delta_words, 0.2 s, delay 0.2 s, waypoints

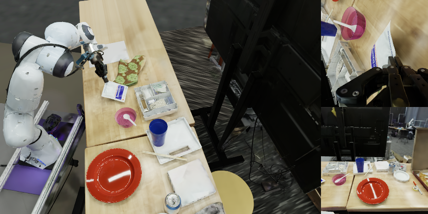R -322 946 905, 38 64 -67, -59 72 36, 5. Camera 1035, 0 80 60, 100 0 0

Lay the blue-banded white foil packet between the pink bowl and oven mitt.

R left 10 down 15 near 4 tipnear 2 cw 2 tipleft 1 close 5
